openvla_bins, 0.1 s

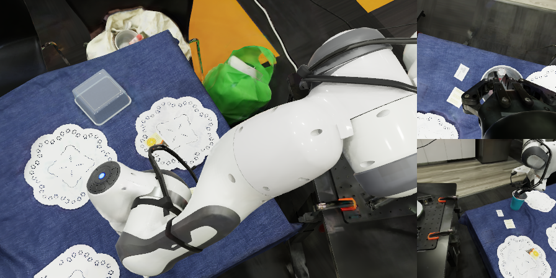R -104 279 970, 23 62 75, -74 61 -28, 18. Camera 1090, 0 -42 -91

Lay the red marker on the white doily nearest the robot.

128 128 128 128 128 128 0
